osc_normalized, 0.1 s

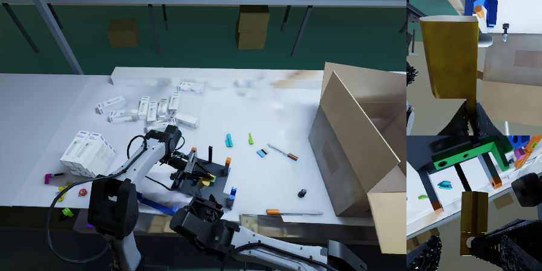R 230 6 192, 88 5 -48, 18 89 42, 51. L 300 -3 208, -23 -88 -42, 97 -22 -6, 6. Camera -53 -8 872, 62 3 -78, 4 -100 -1

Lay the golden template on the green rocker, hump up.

[0.000, 0.000, -0.002, 0.000, 0.000, 0.000, -0.08, 0.000, 0.000, 0.000, 0.000, 0.000, 0.000, 1.00]
